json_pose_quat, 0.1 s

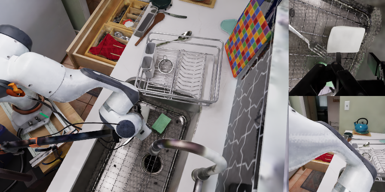R 379 -426 153, 39 28 -88, 60 64 47, 50. Camera 149 -723 1135, 30 34 -89, 74 -67 0
{"arm": {"position": [0.379, -0.426, 0.153], "rotation": [0.132, 0.368, 0.896, 0.211], "gripper": 0.050}}

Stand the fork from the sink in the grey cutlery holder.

{"arm": {"position": [0.359, -0.426, 0.157], "rotation": [0.093, 0.301, 0.938, 0.147], "gripper": 0.038}}
